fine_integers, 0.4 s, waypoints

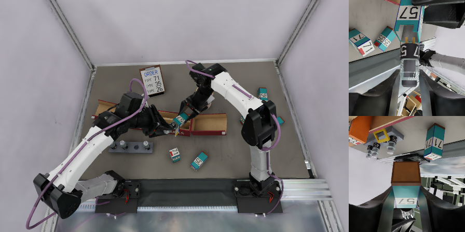R 268 5 192, -26 47 -84, -70 -69 -17, 36. L 187 72 247, 30 -67 -68, 21 -64 73, 30. Camera -157 10 965, 49 4 -87, 0 -100 -5
26780,474,19235,-25290,9825,6082,3550,18656,7185,24688,22917,4069,2467,2974

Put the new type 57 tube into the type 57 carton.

26217,715,20677,-25209,9629,5744,2410,18688,7165,24718,22901,4060,2485,1938
